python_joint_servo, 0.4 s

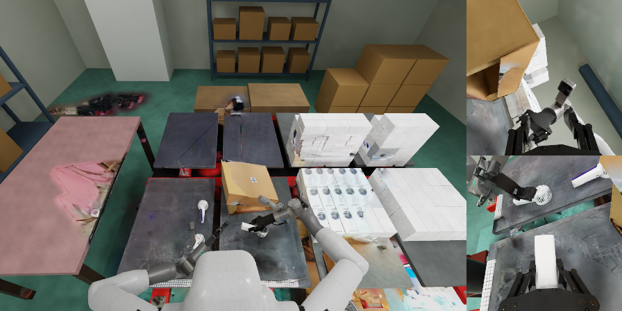R joints 63 50 -81 -71 56 16 70, 421 -108 116, -15 86 -49, 92 -6 -39, 28. L joints -35 53 85 -108 -128 -26 -35, 412 13 179, 68 -70 23, -35 -3 94, 56. Camera -66 6 1162, 69 -2 -72, -1 -100 2
right.servo_j([1.094, 0.871, -1.407, -1.245, 0.980, 0.285, 1.229])
right.gripper.move(0.028)
left.servo_j([-0.617, 0.924, 1.488, -1.892, -2.241, -0.450, -0.609])
left.gripper.move(0.056)

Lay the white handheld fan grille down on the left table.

right.servo_j([0.935, 0.869, -1.306, -1.249, 1.379, 0.451, 1.147])
right.gripper.move(0.000)
left.gripper.move(0.057)
